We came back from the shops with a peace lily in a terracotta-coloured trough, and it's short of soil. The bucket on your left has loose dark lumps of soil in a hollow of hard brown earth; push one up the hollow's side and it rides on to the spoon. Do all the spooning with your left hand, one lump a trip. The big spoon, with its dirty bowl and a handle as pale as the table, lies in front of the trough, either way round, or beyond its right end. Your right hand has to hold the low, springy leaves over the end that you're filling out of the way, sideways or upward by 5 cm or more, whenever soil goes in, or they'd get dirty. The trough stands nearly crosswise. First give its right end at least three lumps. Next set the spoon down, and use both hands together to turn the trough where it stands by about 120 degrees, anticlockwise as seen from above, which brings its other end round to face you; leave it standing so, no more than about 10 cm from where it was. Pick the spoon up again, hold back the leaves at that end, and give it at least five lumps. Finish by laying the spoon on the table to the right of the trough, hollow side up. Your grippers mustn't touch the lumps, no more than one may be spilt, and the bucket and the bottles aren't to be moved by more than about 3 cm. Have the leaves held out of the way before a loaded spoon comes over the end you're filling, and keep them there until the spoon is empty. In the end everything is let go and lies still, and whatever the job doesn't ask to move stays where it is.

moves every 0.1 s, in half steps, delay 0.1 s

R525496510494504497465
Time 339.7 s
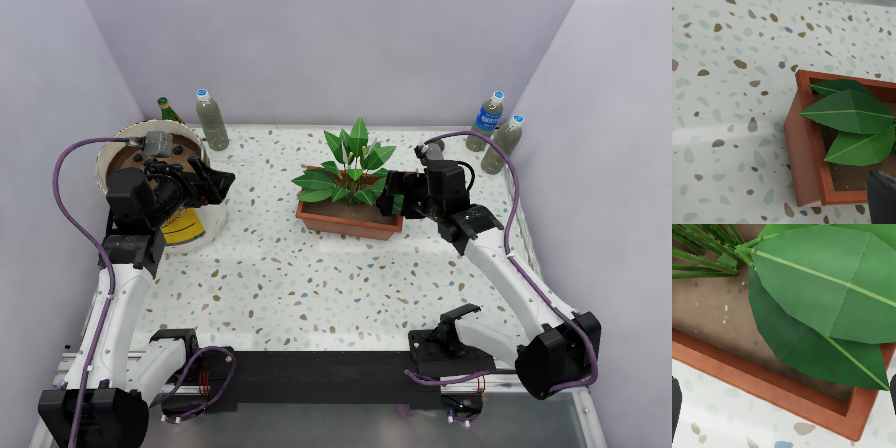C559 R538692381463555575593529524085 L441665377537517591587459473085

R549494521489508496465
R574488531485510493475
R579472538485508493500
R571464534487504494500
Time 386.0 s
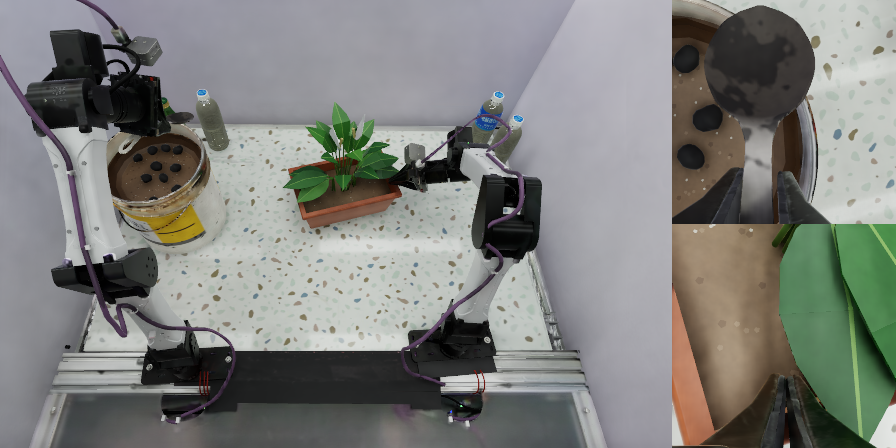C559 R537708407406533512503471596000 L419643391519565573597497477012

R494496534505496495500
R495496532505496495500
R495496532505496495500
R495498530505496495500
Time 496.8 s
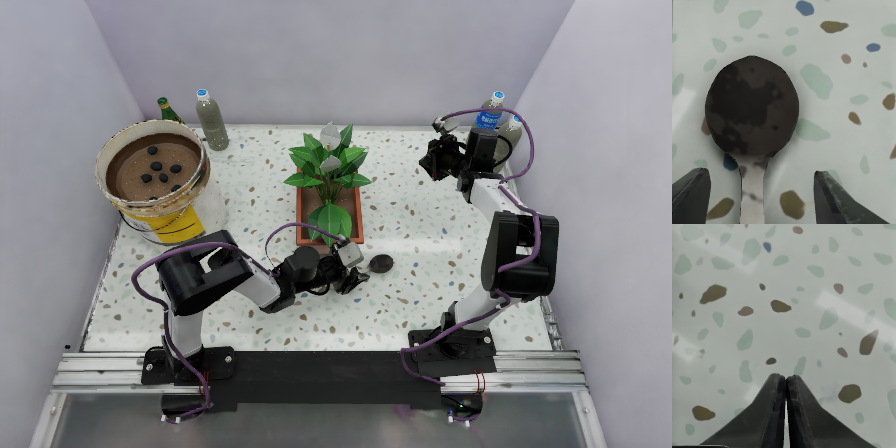C559 R559701420448541575583501556000 L523724351589522539540500408037

R430546516495462495500 L414498467491496517500
R435534521499464494500 L417502474491494517500
R441520524503464494500 L410516483488490520500
R441518524505464495500 L403528485488488524500
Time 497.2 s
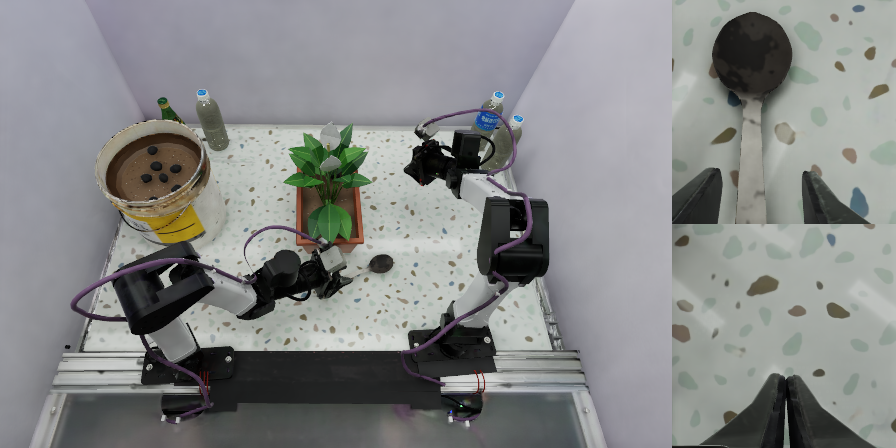C559 R549710420437545564572503569000 L512719346588524540541500409032

R439524522505464495500 L395536488485484528500
R455520517503472496500 L422536493488488524500
R453522514503474496500 L421536497486486522500
R453522514502474498500 L415544500485482526500
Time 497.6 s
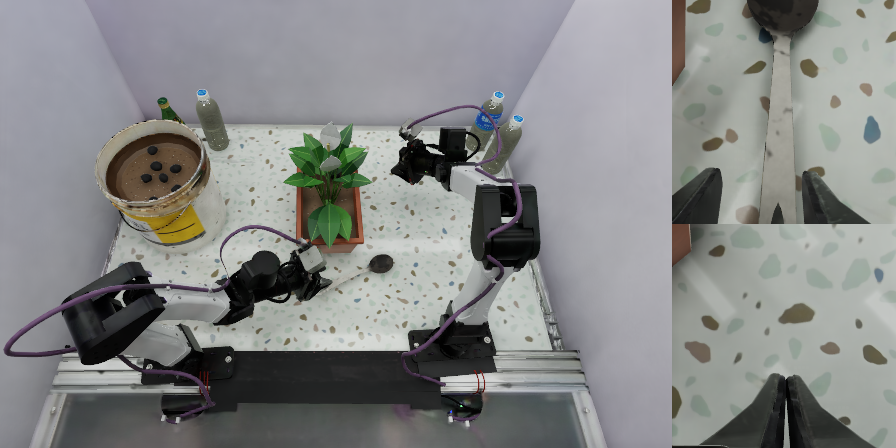C559 R541714421430546554561502579000 L501718344585529544546500411032

R442526519502472498500 L394548500483478528500
R433536515500472498500 L392538514485472526500
R433540511500476498500 L398540525484470524500
R450528510502482498500 L419550523484474524500
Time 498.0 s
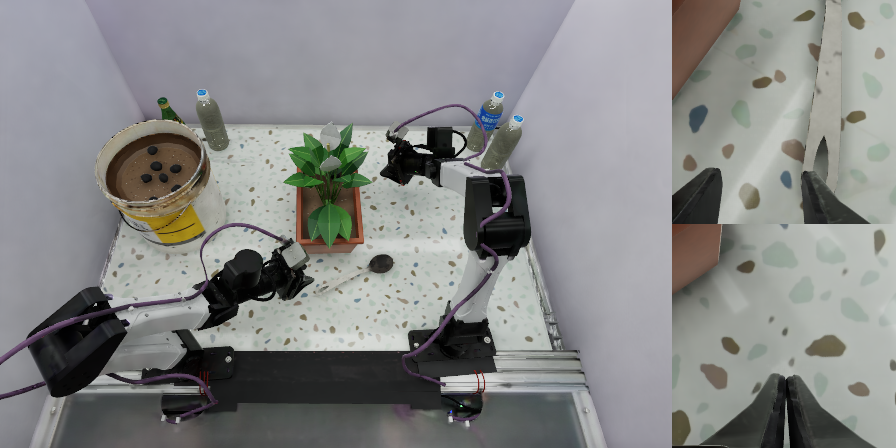C559 R533719422424548545552502586000 L488717346578535551555499416032

R457522513504488499500 L443558527484476522500
R464512518506492501500 L465554528487480518500
R466510523508494501500 L476544536490478512500
R470506523508494501500 L483532538494480509500
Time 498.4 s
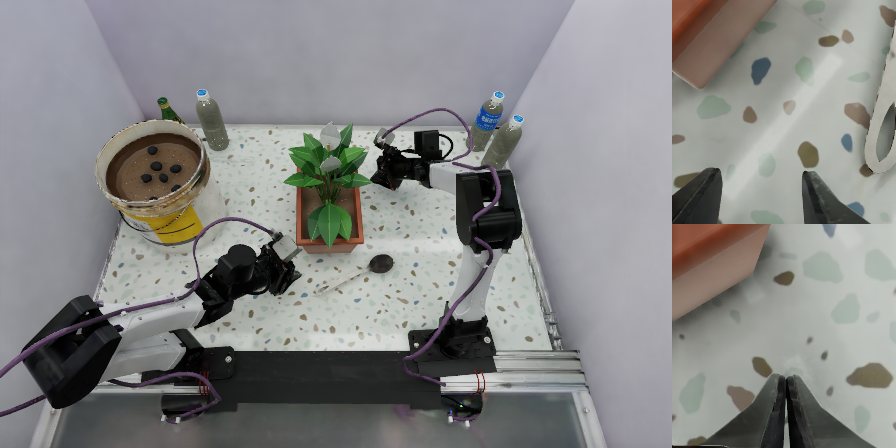C559 R527724421422549539546504589000 L481722350570543557563499423032

R480502523508496501500 L493510541500482502500
R490496525508498501500 L501494543503484496500
R494492525508500501500 L505490543503484496500
R494492525506500501500 L507486544503486494500
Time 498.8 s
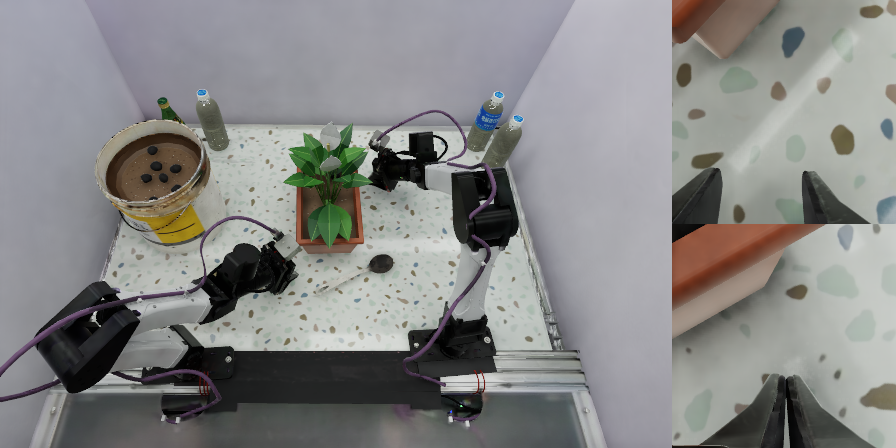C559 R525726421421549538545503589000 L479727353565547560568500426032

R494494523506500501500 L511484544505486495500
R494494523506500501500 L509486544505486495500
R495496517 L507486540503486494500
R496498510 L506486534503488494500
